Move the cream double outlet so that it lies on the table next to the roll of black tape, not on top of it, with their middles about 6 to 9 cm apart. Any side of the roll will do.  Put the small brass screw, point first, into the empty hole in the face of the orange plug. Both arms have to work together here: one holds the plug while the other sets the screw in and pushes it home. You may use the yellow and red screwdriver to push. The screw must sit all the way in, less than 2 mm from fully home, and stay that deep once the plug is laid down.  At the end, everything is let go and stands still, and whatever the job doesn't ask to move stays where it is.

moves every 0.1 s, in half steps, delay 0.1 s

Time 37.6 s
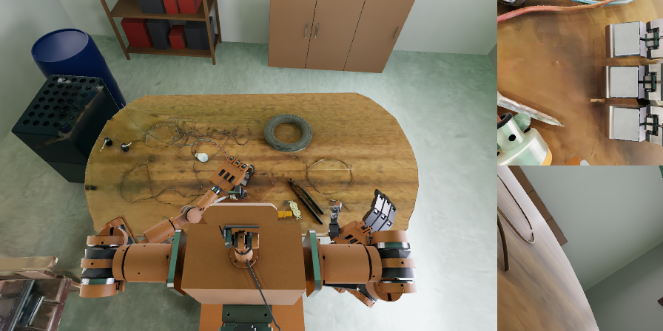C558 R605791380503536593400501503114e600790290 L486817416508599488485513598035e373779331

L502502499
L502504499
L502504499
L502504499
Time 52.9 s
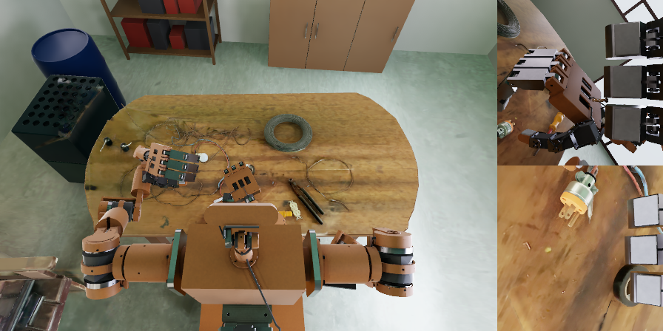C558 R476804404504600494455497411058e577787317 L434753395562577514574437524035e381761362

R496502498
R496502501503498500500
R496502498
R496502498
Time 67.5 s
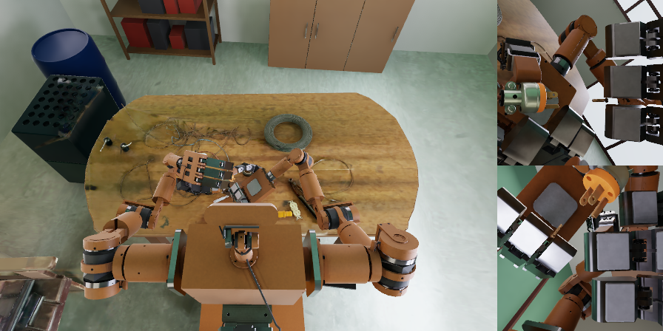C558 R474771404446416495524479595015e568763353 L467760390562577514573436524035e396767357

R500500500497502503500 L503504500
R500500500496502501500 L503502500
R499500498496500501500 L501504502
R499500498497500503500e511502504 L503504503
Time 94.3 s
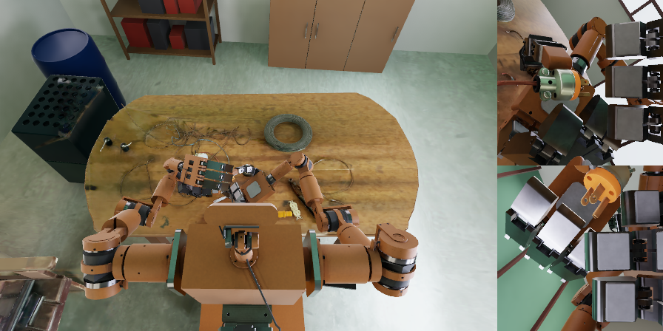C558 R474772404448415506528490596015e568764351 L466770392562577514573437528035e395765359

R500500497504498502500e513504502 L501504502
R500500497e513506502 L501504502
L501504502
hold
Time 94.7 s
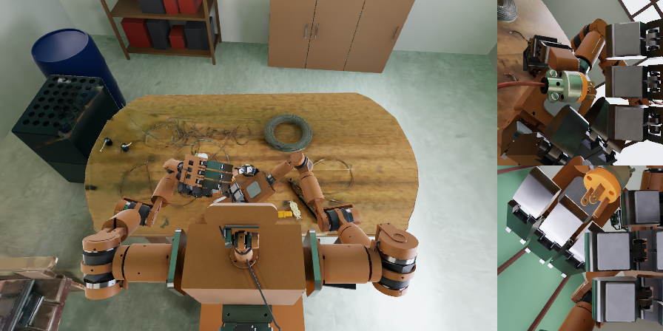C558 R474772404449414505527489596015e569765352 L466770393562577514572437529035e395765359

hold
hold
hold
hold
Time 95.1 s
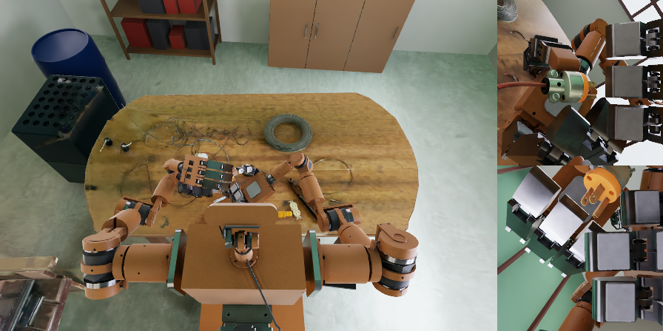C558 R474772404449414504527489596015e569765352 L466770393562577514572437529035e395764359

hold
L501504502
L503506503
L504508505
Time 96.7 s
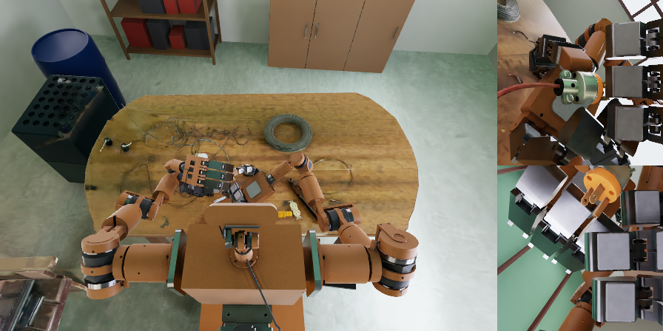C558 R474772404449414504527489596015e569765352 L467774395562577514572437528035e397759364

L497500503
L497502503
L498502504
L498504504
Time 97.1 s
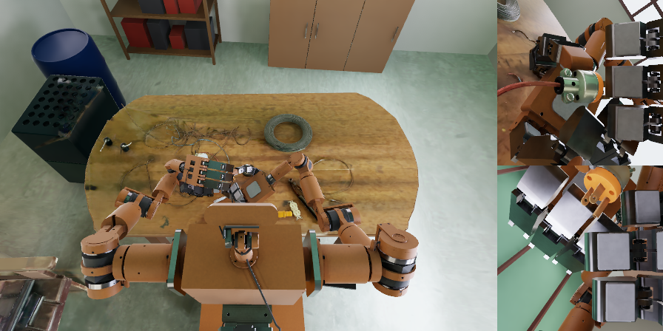C558 R474772404449414505528489595015e569765352 L466774395562577514572437528035e397758365

L497502503
hold
hold
hold
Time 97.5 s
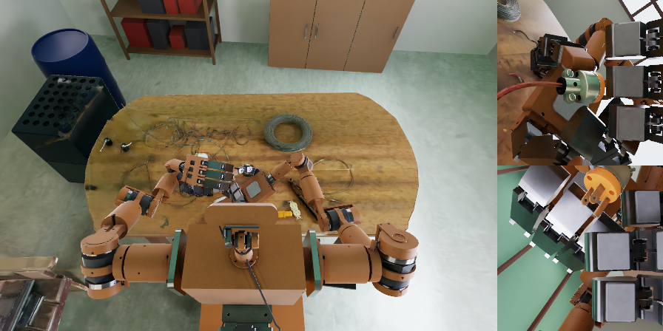C558 R474772404449414505528489595015e569765352 L466774396562577513572437528035e398756366

hold
L500502503
L500504503
L498502501
L498502504
L498502504
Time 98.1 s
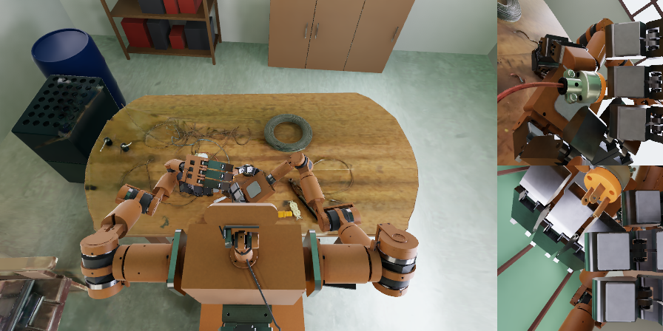C558 R474772405449414505528489595015e569765352 L466775396562577513572437528035e398754367

L498502501
hold
hold
hold
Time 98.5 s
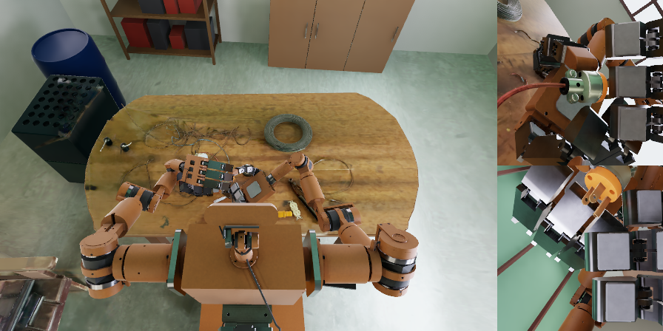C558 R474772404449414505528489595015e569765352 L466775396562577513572437528035e399753368

hold
L502492499
L503484497
L500480497
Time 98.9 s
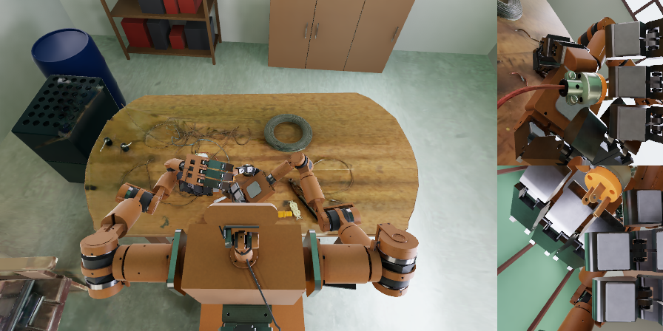C558 R474772404449414505527489596015e569765352 L466774396562578513573437528035e398755367

L499482493
L499490496
hold
hold
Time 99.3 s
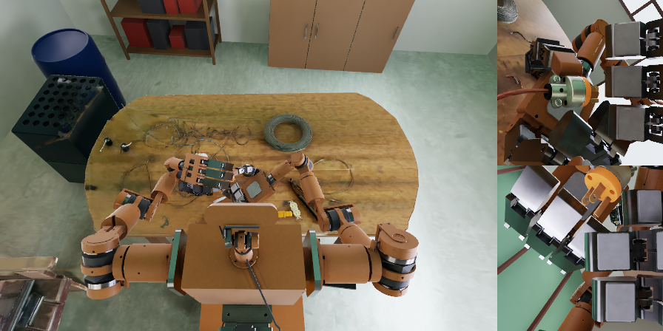C558 R474772404449414505527489596015e569765352 L466771395562577514573437527035e395760363

hold
L496490495
L492480491503502500500
L491478492
L489476491
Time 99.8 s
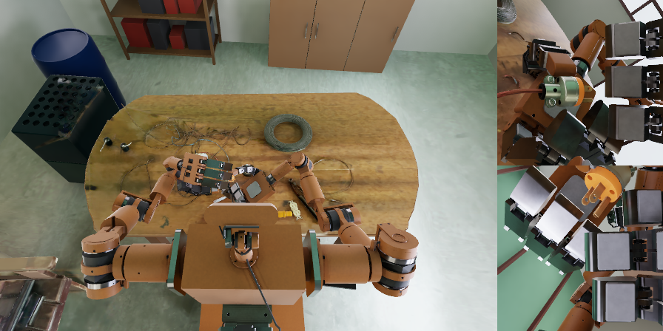C558 R474772404449414505527489596015e569765352 L465768394562578514573437527035e393762361

L489476491
L493488495
L493488495
L491480492501502502500
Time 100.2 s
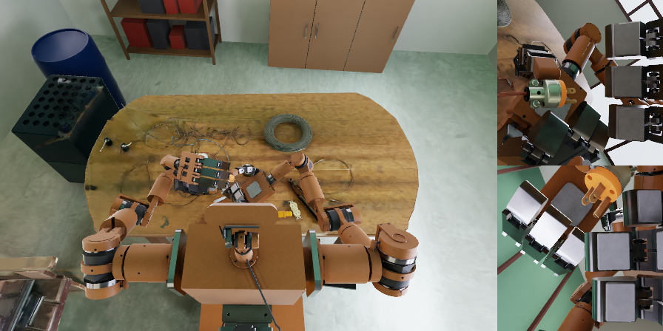C558 R474772404449414505527489596015e569765352 L463765392562577514573437527035e390765359

L489478491
L488476492
Re511504504 L488476492502500499500
R500500500507498499500e514500507 L482482494
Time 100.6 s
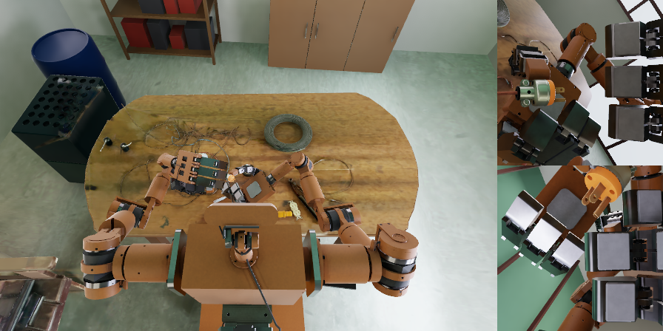C558 R474772404449414505527489596015e570765352 L460759390561578514574437525035e387766357

R499498498513496497500 L477486498
R501500502515496495500 L476486500502502499500
R500500500513496494500 L476486500e501500502
R501500502513496494500 L475486498e502504499
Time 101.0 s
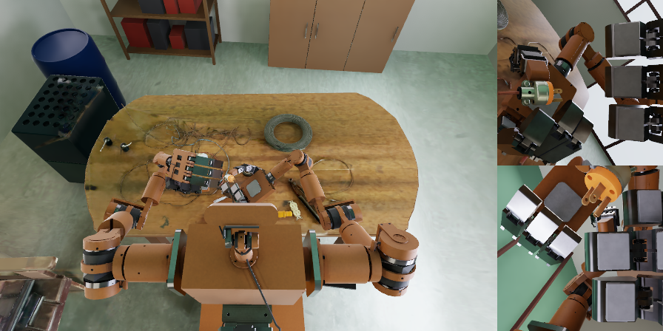C558 R474771404447415496524480595015e571764354 L456757390562577514573437525035e385766356

R501500502513496497500 L477490501
R501500502512498495500 L474494504
R500500500513498494500 L471496504
R500500500513496494500 L471496504
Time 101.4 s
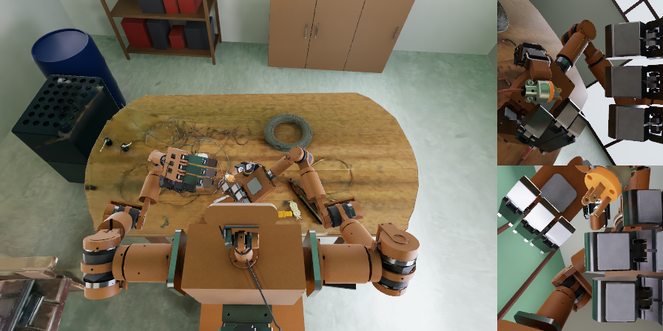C558 R474771404444418485520469593015e571763355 L450754390562577514573436524035e384766357

R501500502513496494500 L473494502e501498504
R501500502509498498500 L486496502e510500502
R500502500509498498500 L485498505
R500502500512496495500 L477500504
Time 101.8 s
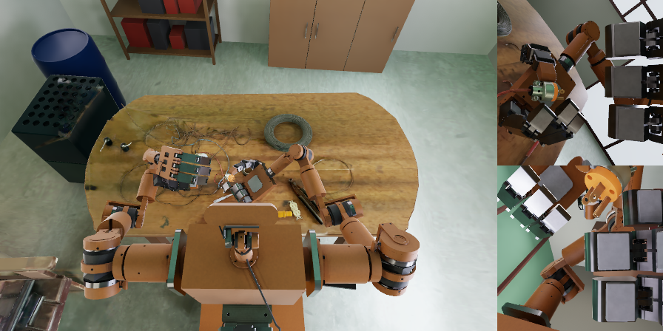C558 R474771404443421478518462591015e572762356 L446753391562577514573436524035e383766357

R500500500513496494500 L473500505
R500500500513496494500 L471498506
R502500499513496494500 L473498505
R501500502507498496500 L484500503
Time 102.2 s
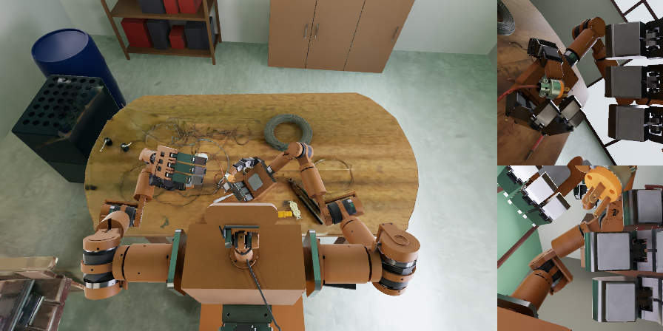C558 R474771404440427468513452587015e572761357 L440753392562577514573436524035e381764358

R500500500507498496500 L484500503
R500500500512496495500 L476500505e502492509
R500500500515496495500 L471500506e502490511
R500500500513496497500 L472500508
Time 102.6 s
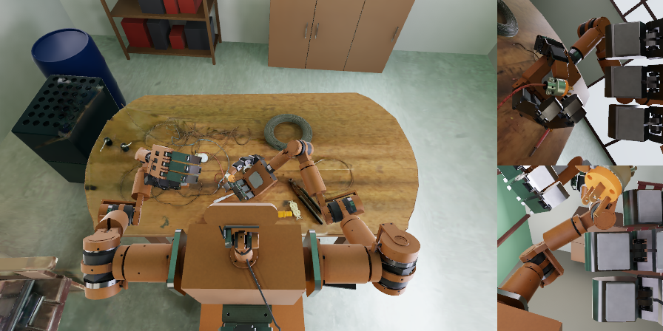C558 R475771404439430462510446584015e572760358 L436753393562577514573436524035e380763359

R502500499512496495500 L474500507
R500500500507498496500 L484500503
R500502500507496496500 L483498504
R502502499512496495500 L476500505
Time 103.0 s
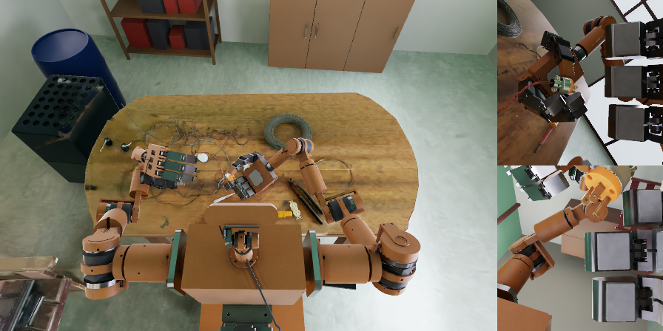C558 R475770404438436455505439579015e573759359 L431753394562577514573437524035e379761361

R500500500515496495500 L473500505
R499500498513496494500 L473498505
R500500500513496494500 L473498505
R502500499507498496500 L484500503
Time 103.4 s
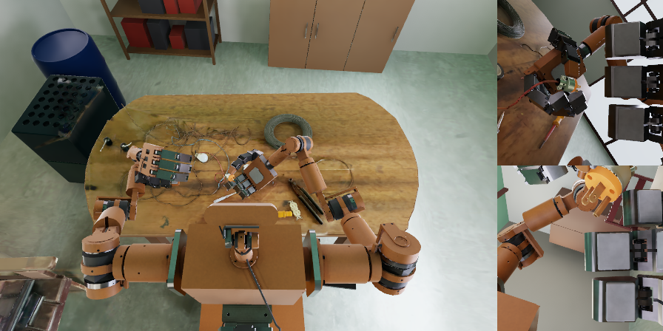C558 R475770404437444447501431572015e573758360 L425753395562577514573437524035e377758363

R499502498507498496500 L484500503
R499502498512496495500 L477500507
R502502499513496497500 L474500507
R502500499513496497500 L473498505
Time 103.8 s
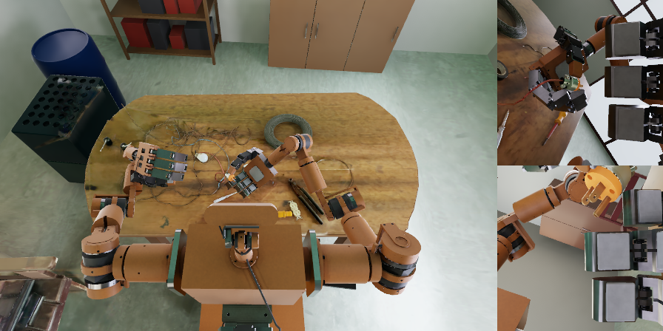C558 R475770404437449442498426568015e573758361 L421753396562577514573436524034e376756365

R502502499513496494500 L471498506
R499502498507496496500 L483500504
R499500498516494494500 L496500501
R502502499529492488500
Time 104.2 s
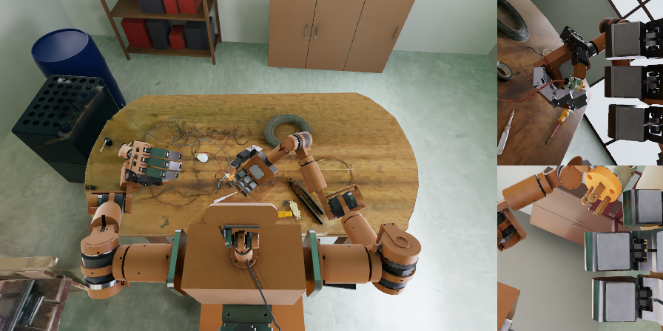C558 R475770404437457436493421560015e573757361 L417753397563577514573436524034e374752367

R502502499534490487500
R502502499534490487500e493498501
R502502499534490487500e492498499
R499502498534490487500
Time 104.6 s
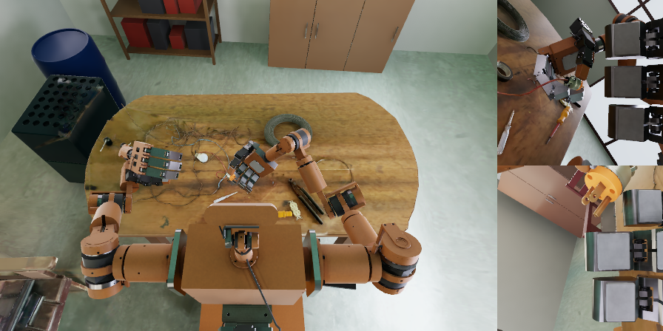C558 R476770405439484423480408535015e574756362 L417753397563577514573436524034e374752367

R499502498534488487500
R500504497532488485500
R500502497534490487500
R500504497532490488500e492508491
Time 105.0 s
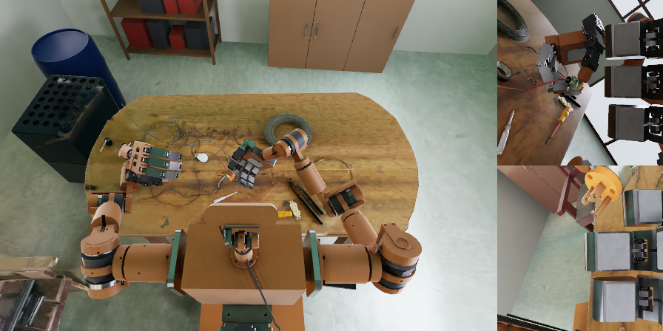C558 R476770405444506417470405513015e573756363 L417753397563577514573436524034e374752367

R500508497534488487500e490512488
R502508499534490487500
R499512493534490487500
R499516493534488487500
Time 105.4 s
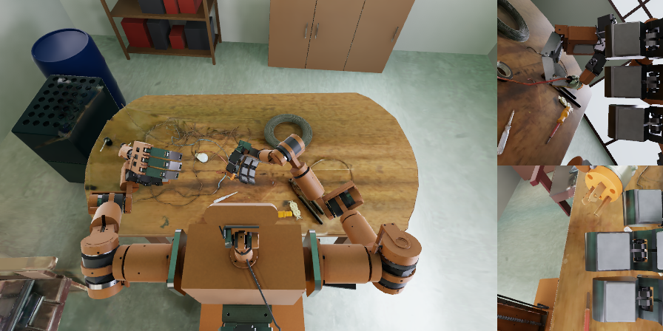C558 R476770405452533418461409486015e573757361 L417753397563577514573436524034e374752367

R500518494532488485500
R502520496532488485500e499522480
R499524496534488487500e498530473
R499528496532490488500
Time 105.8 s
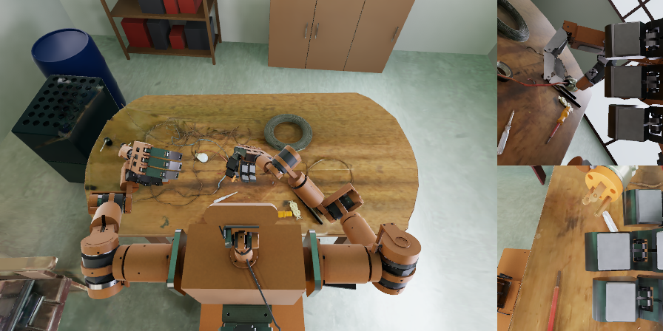C558 R477774405464560428454422458015e574761359 L417753397563577514573436524034e374752367

R499532493531490487500
R501534492532488485500
R502536493531488487500
R499536493529488488500e513530473
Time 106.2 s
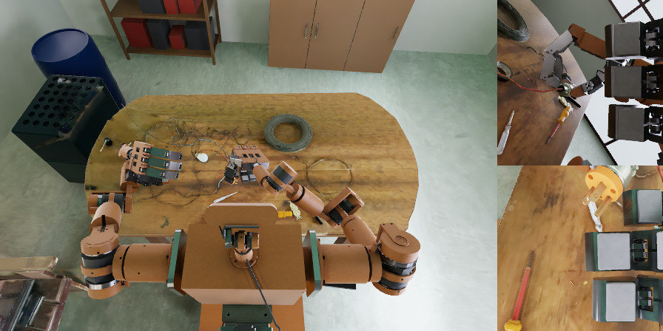C558 R477779405476578443451439437015e577766355 L417753397563577514573436524034e374752367

R499528493519492491500e506526474
R498528491518492493500
R501534492522490489500
R499528493521492490500
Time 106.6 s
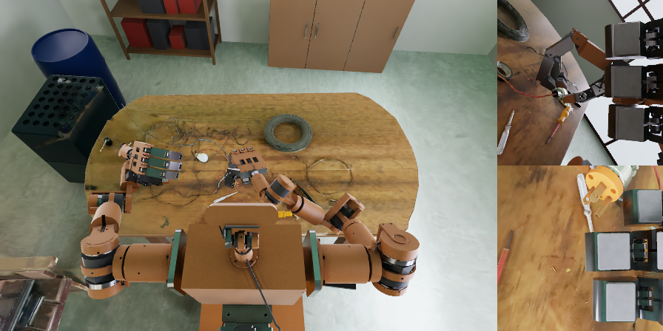C558 R477784405484589456451455426015e579770351 L417753397563577514573436524034e374752367

R499532490519492491500e511524472
R499536493522490489500e513530463
R498536491519492491500
R499534490518492493500
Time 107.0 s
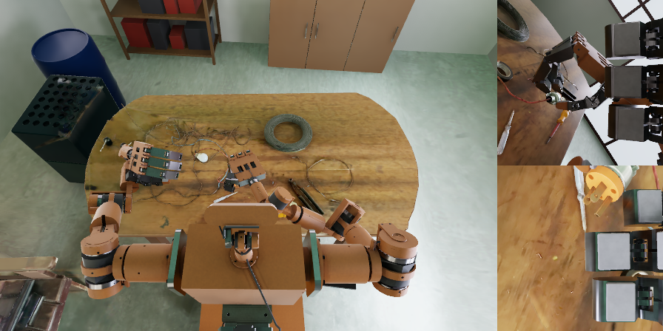C558 R478788405491595469452468418015e581774346 L417753397563577514573436524034e374752367

R499536490521490490500
R499540490521490490500e509532450
R498530491512494492500e498534443
R498532489509496495500
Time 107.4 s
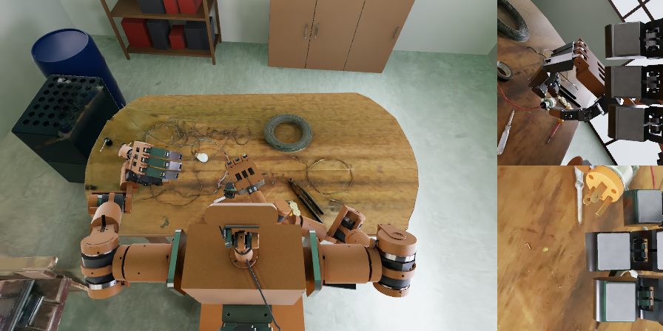C558 R478794404497598483455484412015e584779340 L417753397563577514573436524034e374752367

R498534491510494494500
R496534493512492492500
R498538491512494495500e501526441
R499538490512494495500e498530428
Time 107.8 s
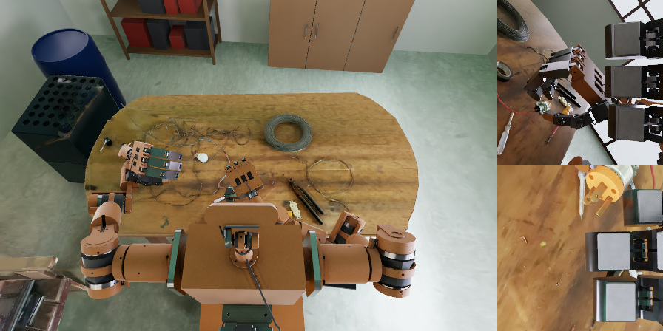C558 R478798405501600492456494410015e585782335 L417753397563577514573436524034e374752367

R497528487505494496500
R495524488
R494526490e493512461
R494528490e488514452
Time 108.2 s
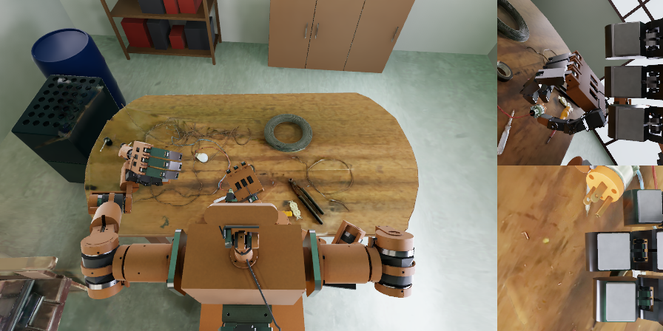C558 R479804405504600497457499410015e584786325 L417753397563577514573436524034e374752367

R494528487
R494524490
R495522491
R494522490e492506470
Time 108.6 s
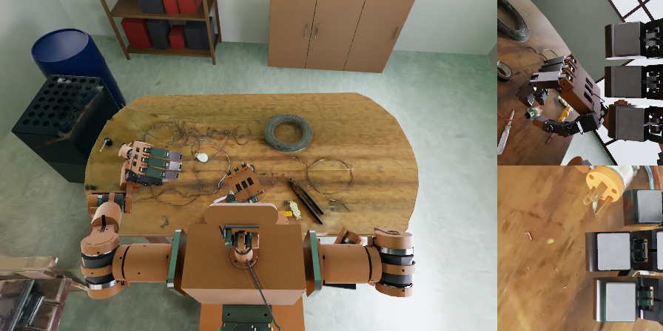C558 R479807405504600496457498410015e583787319 L417753397563577514573436524034e374752367

R494520490e490506464
R492518488500496500500
R494518490
R494516490
